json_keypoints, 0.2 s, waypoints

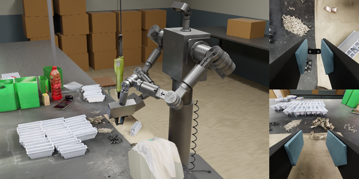R 413 -53 65, 91 4 -42, 5 -100 1, 42. L 477 130 80, 3 -38 -92, -100 -8 0, 23. Camera 942 1678 871, -32 -88 -34, -94 34 0
{"right": {"points": [304.2, -58.5, 114.4, 411.7, -22.4, 64.4, 414.8, -84.6, 64.7]}, "left": {"points": [474.3, 175.2, 191.0, 455.8, 127.9, 80.1, 499.0, 131.2, 80.0]}}

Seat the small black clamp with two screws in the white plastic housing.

{"right": {"points": [304.2, -58.5, 114.5, 411.8, -22.4, 64.5, 414.8, -84.4, 64.9]}, "left": {"points": [453.1, 168.8, 194.1, 426.4, 127.2, 83.2, 462.9, 120.6, 83.1]}}
